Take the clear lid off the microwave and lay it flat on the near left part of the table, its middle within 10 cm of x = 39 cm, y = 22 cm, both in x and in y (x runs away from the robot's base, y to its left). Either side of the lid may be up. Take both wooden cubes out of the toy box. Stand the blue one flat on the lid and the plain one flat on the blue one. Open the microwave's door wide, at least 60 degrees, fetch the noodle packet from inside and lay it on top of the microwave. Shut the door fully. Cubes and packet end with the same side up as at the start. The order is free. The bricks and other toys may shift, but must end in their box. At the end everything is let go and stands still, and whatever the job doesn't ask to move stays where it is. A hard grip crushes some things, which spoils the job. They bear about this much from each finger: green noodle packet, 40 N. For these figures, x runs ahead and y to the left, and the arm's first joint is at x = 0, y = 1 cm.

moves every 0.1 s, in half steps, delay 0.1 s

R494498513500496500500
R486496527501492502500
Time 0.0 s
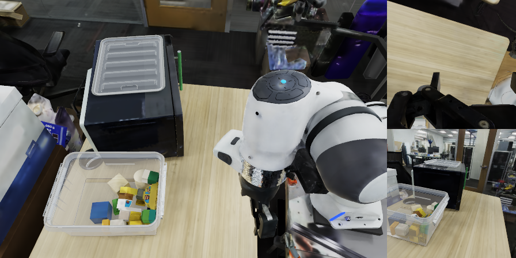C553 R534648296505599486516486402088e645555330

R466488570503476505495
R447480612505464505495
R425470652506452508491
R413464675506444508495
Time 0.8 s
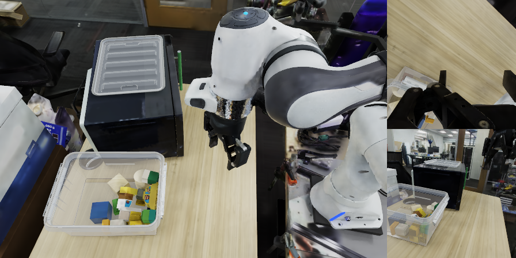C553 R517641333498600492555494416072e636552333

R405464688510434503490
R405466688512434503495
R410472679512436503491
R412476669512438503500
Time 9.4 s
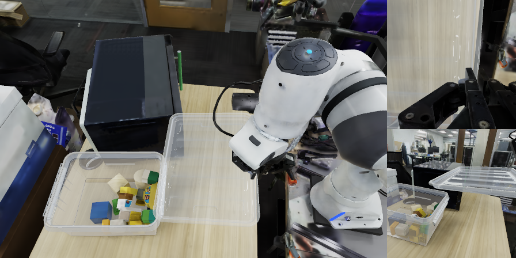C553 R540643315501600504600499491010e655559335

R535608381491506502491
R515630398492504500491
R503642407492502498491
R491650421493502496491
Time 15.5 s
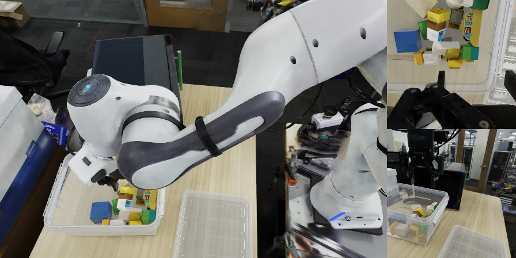C553 R456663318502600500600498506081e571566328

R295598508501494502500
R334612507501496504500
R370626506502498507500
R409626506502500507500
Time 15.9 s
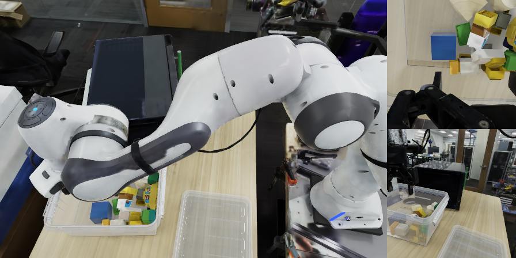C553 R437676318503600500600497509084e553583328

R434618507502500507500
R446598508502502509500
R452580508501502511500
R456558509501502511500
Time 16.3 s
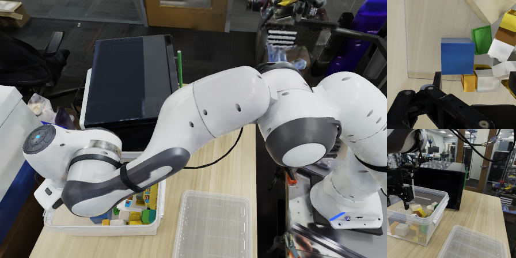C553 R432693318505600500599495510084e545595327

R460544510501502511500
R462526510501502511500
R462516510501502511500
R464510511502502509500
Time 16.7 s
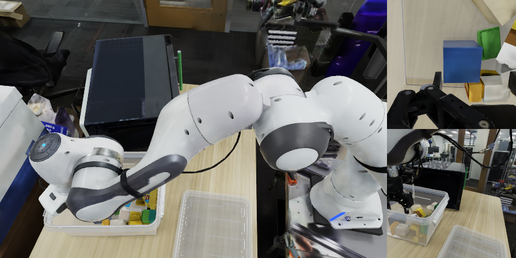C553 R432699318505600500599495510084e543598327

R464508511502502509500
R466510509502502509500
R466512509502502509500
R471512509500502508500
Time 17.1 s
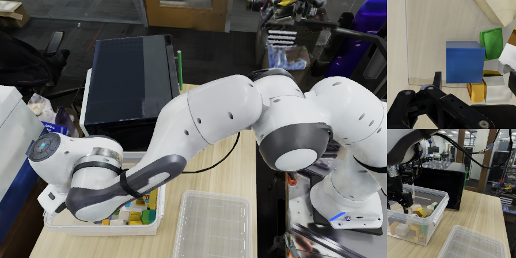C553 R430699318503600500599497510084e543599327

R479510507
R488504505
R496500501
R499496498
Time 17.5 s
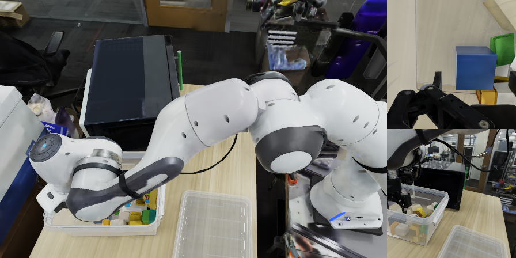C553 R427701319500600500600500509084e542601328

R502496494
R504496495
R505498497
R504498499
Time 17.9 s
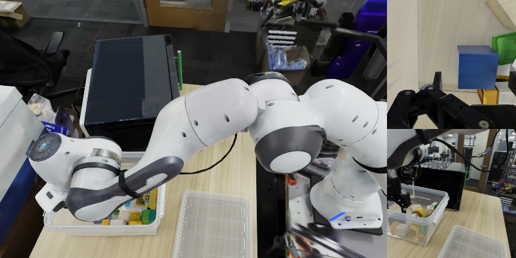C553 R427701319500600500600500509084e542601328

R504498501
R504498501
R504500501
R504500499
R504500499
R504500499
R504500501
R504500501
R504500501
R504500501
R504512501
R501526502
R501538502
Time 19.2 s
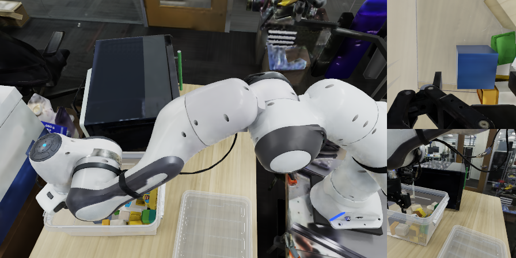C553 R428702319501600500600499509084e542602328

R495546503
R491546502
R489542501
R487530501
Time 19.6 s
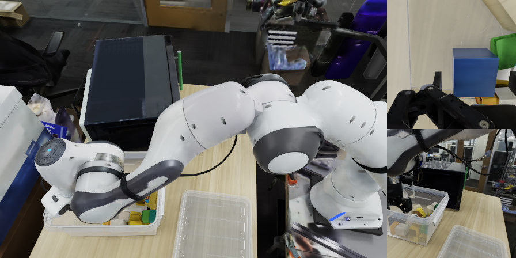C553 R429706319502600500600498509084e541603328

R487518501
R487510501501498502460
R487506501501498502460
R487504501501500502460
